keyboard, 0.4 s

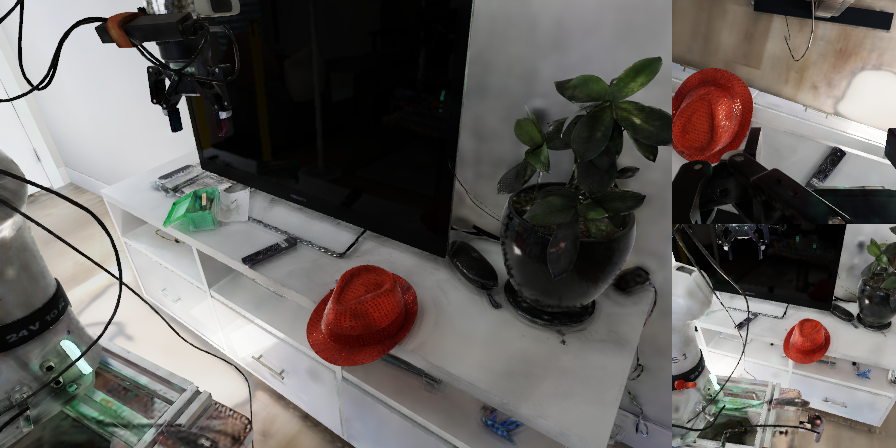R -241 241 676, -4 99 -12, -93 0 36, 87. Camera 685, -4 54 84, 100 8 0

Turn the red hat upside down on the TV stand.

> d12 f39 w21 k1 q2 l7
